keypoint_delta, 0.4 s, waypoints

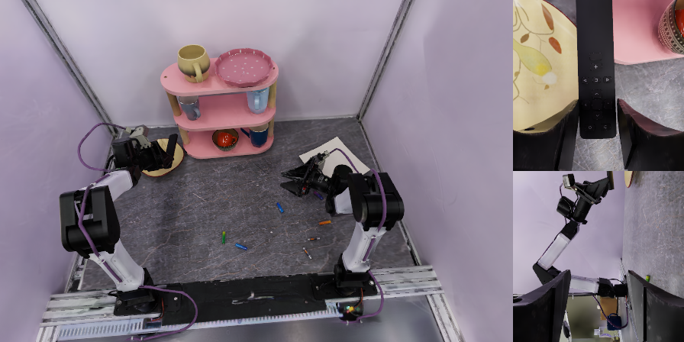R 92 783 514, -90 1 44, 0 100 -2, 61. L -352 813 627, 30 48 83, 92 -38 -11, 38. Camera 925, -1 82 57, 100 1 0

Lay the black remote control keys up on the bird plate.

R500500500500495500500504500 L459519553410565488477521478
